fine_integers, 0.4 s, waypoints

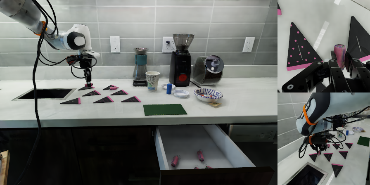R 519 494 39, 0 1 -100, 15 99 1, 19. Camera 261 -426 351, 53 76 -38, 82 -58 0
51928,49410,3928,2286,31325,173,1918

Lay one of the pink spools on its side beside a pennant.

51750,49580,2387,2408,31361,-18,8
